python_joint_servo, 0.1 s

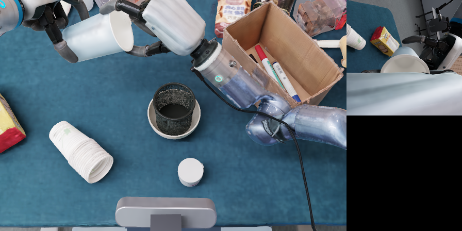R joints 57 -108 24 -54 -109 78 14, 405 98 303, -6 91 -41, 27 41 87, 74, tips -17 84 130, -31 148 144, -34 76 91, -46 75 79, -60 76 58. L joints -93 -30 16 -117 25 17 -14, 405 174 275, -23 -63 -74, 97 -7 -24, 84, tips 6 78 132, 18 154 138, 25 79 87, 42 76 78, 55 79 64. Camera -7 -5 859, 42 1 -91, 4 -100 1
right.servo_j([0.997, -1.889, 0.426, -0.940, -1.901, 1.368, 0.252])
right.gripper.move(0.074)
right.move_thumb(-0.017, 0.084, 0.130)
right.move_index(-0.031, 0.148, 0.144)
right.move_middle(-0.034, 0.076, 0.091)
right.move_ring(-0.046, 0.075, 0.079)
right.move_little(-0.060, 0.076, 0.058)
left.servo_j([-1.625, -0.532, 0.276, -2.038, 0.435, 0.296, -0.241])
left.gripper.move(0.084)
left.move_thumb(0.006, 0.078, 0.132)
left.move_index(0.018, 0.154, 0.138)
left.move_middle(0.025, 0.079, 0.087)
left.move_ring(0.042, 0.076, 0.078)
left.move_little(0.055, 0.079, 0.064)

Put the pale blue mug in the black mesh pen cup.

right.servo_j([0.979, -1.852, 0.416, -0.978, -1.903, 1.365, 0.251])
right.gripper.move(0.029)
left.servo_j([-1.578, -0.529, 0.248, -2.032, 0.474, 0.294, -0.252])
left.gripper.move(0.092)
left.move_index(0.018, 0.153, 0.139)
